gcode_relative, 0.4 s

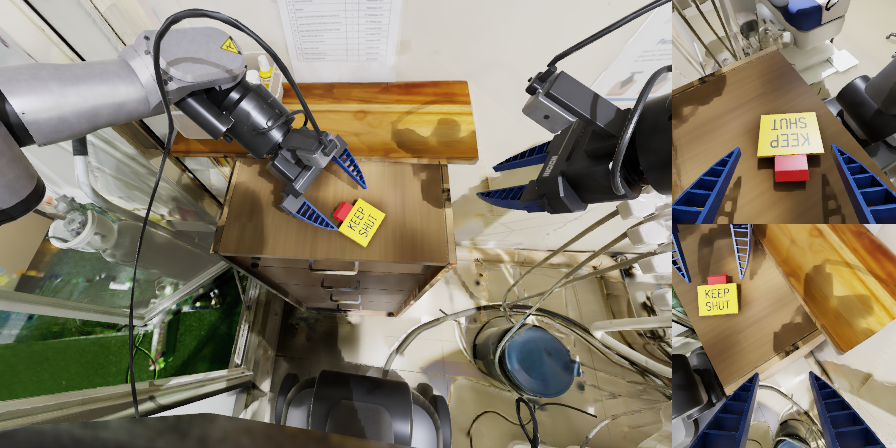R 373 -182 77, 29 51 -81, 87 -50 -1, 50. L 363 38 7, -35 -68 -64, -88 47 -1, 89. Camera 135 -10 444, 39 13 -91, 10 -99 -9

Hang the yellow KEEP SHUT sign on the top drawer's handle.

T1 G91 G1 X0.5 Y0.3 Z0.9 A0.1 B-0.2 C0.2 S49.8
T2 G91 G1 X-3.0 Y-7.0 Z-9.4 A0.0 B0.0 C0.0 S90.2
